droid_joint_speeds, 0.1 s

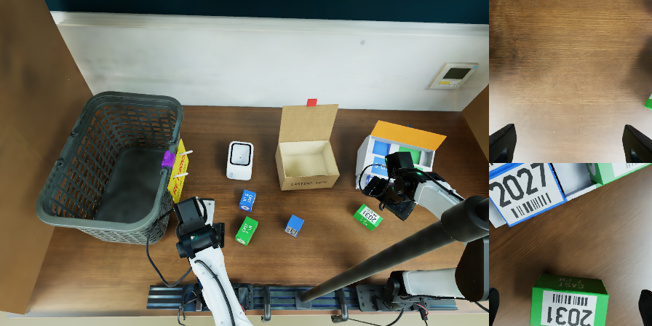R joints 2 81 49 -44 10 42, 278 -270 98, 25 -17 -95, -63 -78 -3, 98. L joints 24 41 29 -54 9 22, 166 295 104, 42 1 -91, 2 -100 0, 75. Camera -119 211 940, 54 -3 -84, 0 -100 4

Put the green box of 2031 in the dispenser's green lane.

[0.13, -0.05, -0.10, -0.04, 0.00, 0.22, 0.01, 0.00, 0.00, 0.00, 0.00, 0.00, 0.00, 0.24]
